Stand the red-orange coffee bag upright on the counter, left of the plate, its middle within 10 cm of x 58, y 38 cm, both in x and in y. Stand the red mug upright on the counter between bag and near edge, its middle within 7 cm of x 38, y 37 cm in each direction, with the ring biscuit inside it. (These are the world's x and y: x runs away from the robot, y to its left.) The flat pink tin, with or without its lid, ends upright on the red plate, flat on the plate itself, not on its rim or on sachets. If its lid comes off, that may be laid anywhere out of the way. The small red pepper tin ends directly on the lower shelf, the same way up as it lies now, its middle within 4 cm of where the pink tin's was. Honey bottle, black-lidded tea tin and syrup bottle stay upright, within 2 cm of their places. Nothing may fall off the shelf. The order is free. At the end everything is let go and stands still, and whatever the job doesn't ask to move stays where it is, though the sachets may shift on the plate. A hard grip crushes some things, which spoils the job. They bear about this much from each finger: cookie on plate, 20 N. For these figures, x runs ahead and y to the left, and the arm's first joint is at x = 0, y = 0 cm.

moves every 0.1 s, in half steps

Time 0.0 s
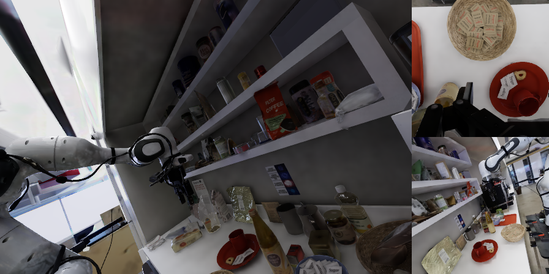C494 R461540431493599507450490586088e367457361

R512520519502496499460
R524542537502494496460
R523540536504494495460
R527552548504492495465
R529558553506490495475
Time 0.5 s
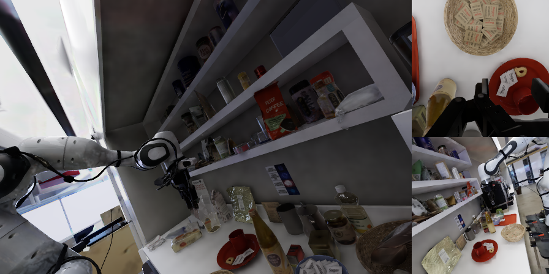C494 R464546436495600507449491585050e371456363

R535564561508488494485
R525548549506490495494
R527550550508490497500
R529552556508488497500
R535558564509488495500
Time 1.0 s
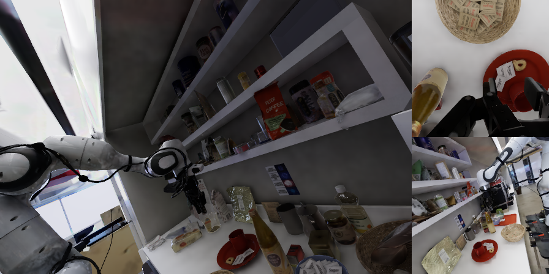C494 R470556444498600510444491582039e379456369

R526544553508490497500
R529548556508490497500
R535548561508490497500
R540554570508488494500
R533542558508490497500
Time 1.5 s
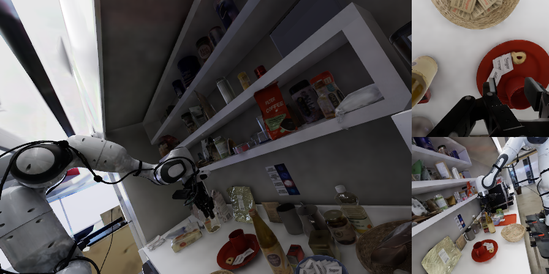C494 R474567452500599512439491579039e387456376

R534546560508490497500
R538548565509490495500
R543556571509488495500
R533542558508490497500
R534546560508490497500
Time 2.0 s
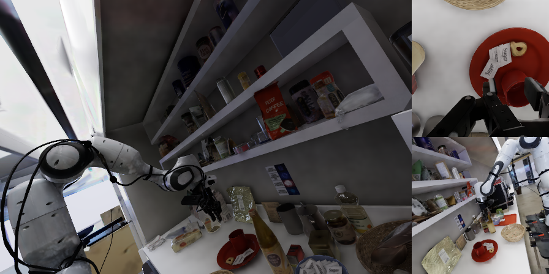C494 R479576461502599515435490575039e397458384

R539550563509490495500
R543556571509488495500
R534544557508490497500
R537548560508490497500
R540550565509490495500
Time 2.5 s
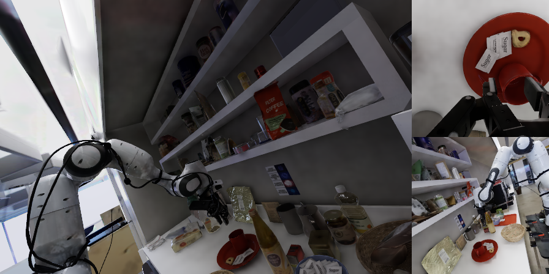C494 R485586469503598518431489571039e406463391

R544556572511488494500
R534544560509490495500
R537548560508490497500
R538548562509490495500
R540548565509490495500
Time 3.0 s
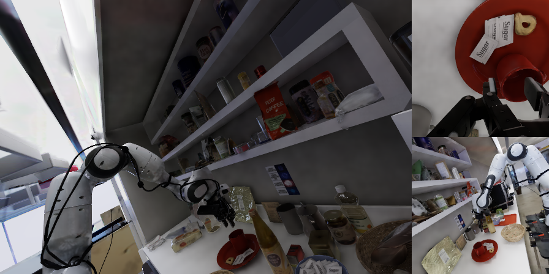C494 R490596478505598521427489567039e414469398

R538544559509490495500
R533540553508492497500
R530532545508494497500
R528524539508494497500
R524518534508494497500
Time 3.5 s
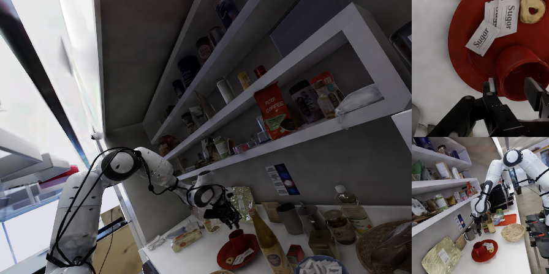C494 R494603485505597524424489564039e420474404

R522512531506496498500
R521510527506496498500
R520510525506496498500
R520510525506496498500
R517510522506496498500
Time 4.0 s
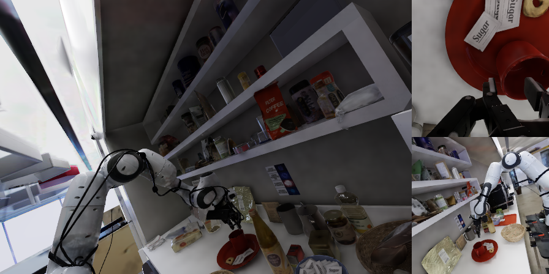C494 R495606487506597525423488563039e422477406

R515506519506496498500
R512502516
R511498514
R510494513
R510494513
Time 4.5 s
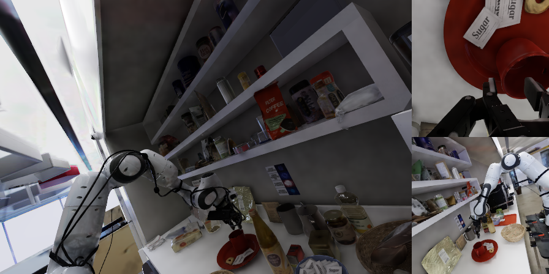C494 R496606489506596526422488562039e423478406

R509496508
R506500505
hold
hold
hold
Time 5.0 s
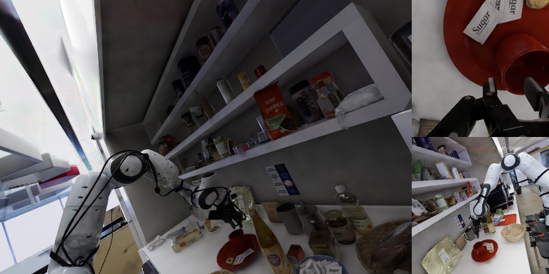C494 R497606490506596527422488561039e424479407

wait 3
R501520507
R503542513
R505560519
R507566522
R507562522
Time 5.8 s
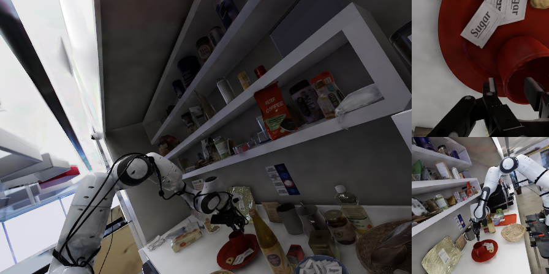C494 R497614491506596527422487561039e427483409

R509550521500500497500
R506534518
R504526515
R503520513
R503518510
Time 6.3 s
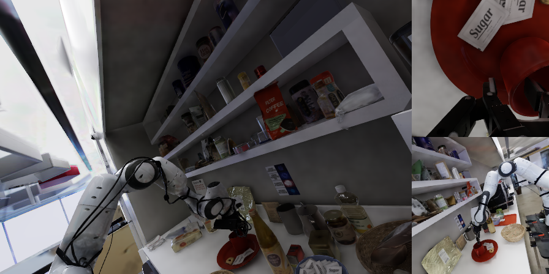C494 R498621494506596528422487562039e430488412

R503518510
R503520510
R500520510
R500516510
R501510507
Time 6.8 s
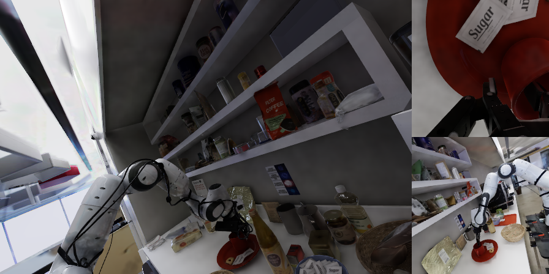C494 R499624495506596528422487562039e431490413

R501506504
R501502504
hold
hold
hold
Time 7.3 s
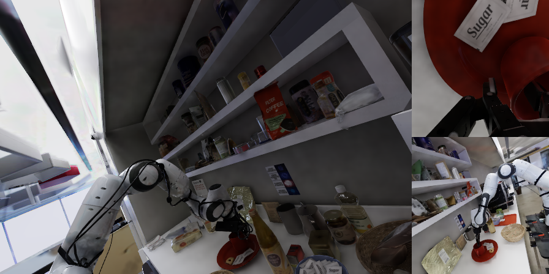C494 R498624496506596528422487561039e431491414

hold
hold
R502502496499502498460
R502500496500502500460
R500500497500502500463
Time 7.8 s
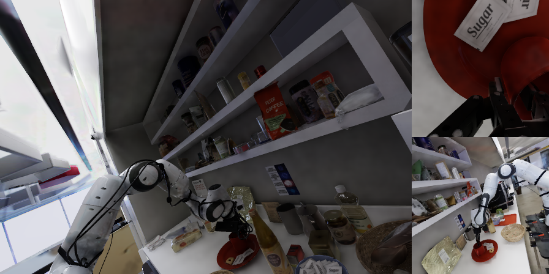C494 R499624496507596528422488561021e431491414

R500500497500502500473
R499500498500500500483
R499500498498500501493
R499500498498500501493
R499500498498500501493
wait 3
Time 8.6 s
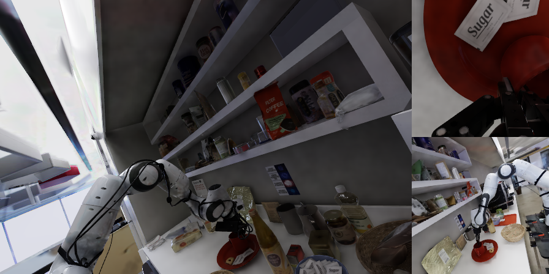C494 R499624496507596528422488561007e431491414

hold
hold
hold
hold
hold
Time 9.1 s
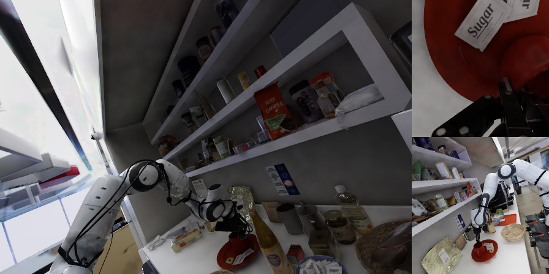C494 R499624495507596527422488561007e431491414

hold
hold
hold
hold
R497468500
R496438501
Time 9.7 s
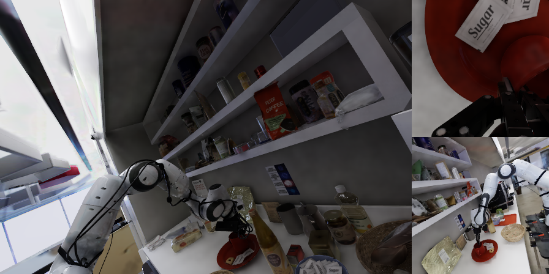C494 R499624495506596527422488561007e430490414

R464410503502496499493
R432388504502490499493
R402406501502486499493
R382432495501484502493
R376458488500484500493
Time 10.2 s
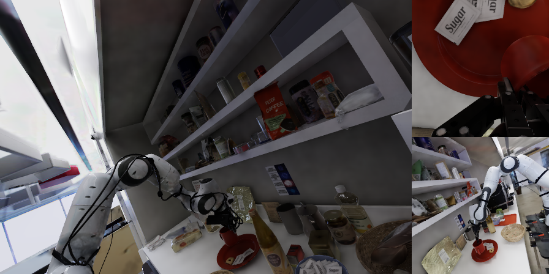C494 R488613498504596527418487556007e424482411

R408474483502488499493
R415478485503488498493
R417478488504486495493
R407478491505484494493
R427476494505486494493
